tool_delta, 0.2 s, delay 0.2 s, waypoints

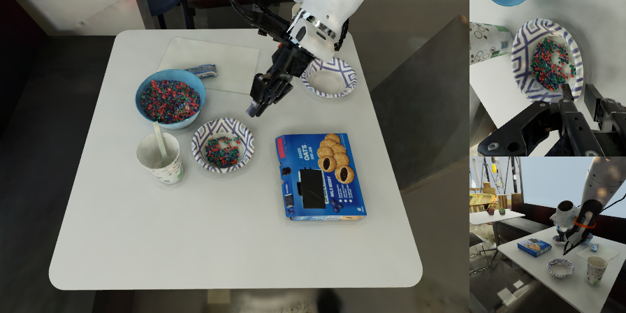R 46 494 367, -52 76 -39, 60 65 46, 21. Camera 580, 0 89 45, 100 0 0

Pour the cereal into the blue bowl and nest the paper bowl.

R498508518500499499501
